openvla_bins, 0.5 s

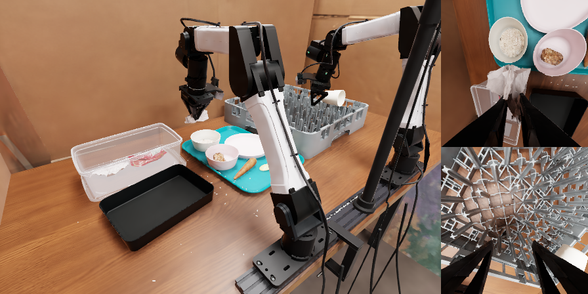R 395 -203 978, -8 73 68, 27 -64 72, 58. L -86 -108 772, -12 74 66, 63 57 -53, 19. Camera 475, -1 -87 -50

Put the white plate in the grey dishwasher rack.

99 150 104 130 102 107 138 86 136 115 137 121 139 0
